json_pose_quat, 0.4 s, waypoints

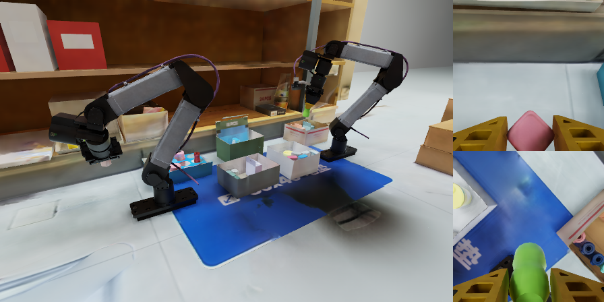R 108 -284 227, 18 20 -96, 75 -66 0, 25. L 169 541 135, 77 -2 -64, 2 -100 5, 28. Camera -624 524 449, 81 -44 -39, -48 -88 0
{"right": {"position": [0.108, -0.284, 0.227], "rotation": [0.054, -0.903, -0.408, -0.124], "gripper": 0.025}, "left": {"position": [0.169, 0.541, 0.135], "rotation": [0.020, 0.904, 0.022, 0.426], "gripper": 0.028}}

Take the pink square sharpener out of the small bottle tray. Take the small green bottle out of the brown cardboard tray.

{"right": {"position": [0.012, -0.203, 0.229], "rotation": [0.101, -0.770, -0.618, -0.119], "gripper": 0.023}, "left": {"position": [0.160, 0.548, 0.054], "rotation": [0.000, 0.907, -0.002, 0.421], "gripper": 0.025}}
